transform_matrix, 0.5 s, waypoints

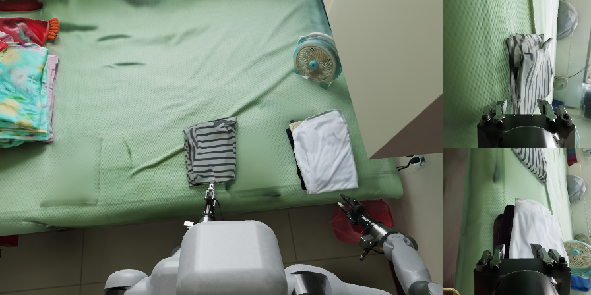R 344 -517 136, 74 38 -55, 58 5 81, 48. L 454 16 29, 93 -14 -34, 35 3 94, 56. Camera 24 -25 1504, 38 0 -92, -3 -100 -1
right matrix: -0.338 0.577 0.743 0.344 0.924 0.054 0.378 -0.517 0.178 0.815 -0.552 0.136; gripper: 0.048
left matrix: 0.121 0.349 0.929 0.454 0.990 0.026 -0.139 0.016 -0.073 0.937 -0.343 0.029; gripper: 0.056

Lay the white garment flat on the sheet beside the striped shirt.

right matrix: -0.364 0.401 0.840 0.382 0.922 0.027 0.386 -0.514 0.132 0.916 -0.380 0.095; gripper: 0.054
left matrix: 0.127 0.347 0.929 0.492 0.990 0.020 -0.142 0.018 -0.068 0.938 -0.341 0.028
